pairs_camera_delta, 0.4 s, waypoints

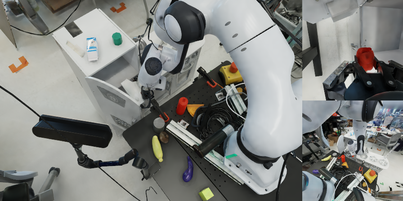R -53 -38 1176, -19 28 94, -60 -79 12, 42. Camera 1212, -2 -44 -90

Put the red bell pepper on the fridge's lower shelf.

position x=-14 y=+44 z=+67 rotation rx=-0.9 ry=-4.3 rz=-2.3 grip=-40
